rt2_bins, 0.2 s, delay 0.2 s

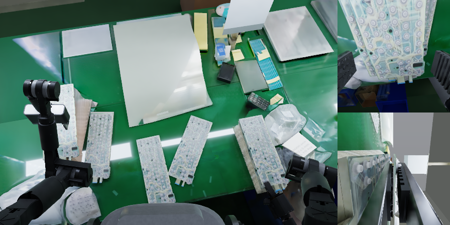R 272 -460 113, 93 37 -4, 4 1 100, 5. L 487 434 324, -4 2 -100, -2 -100 -2, 80. Camera -20 -5 1454, 44 -2 -90, -3 -100 1

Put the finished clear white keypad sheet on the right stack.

0 129 128 123 128 131 128 255 128 128 128 128 128 128 0
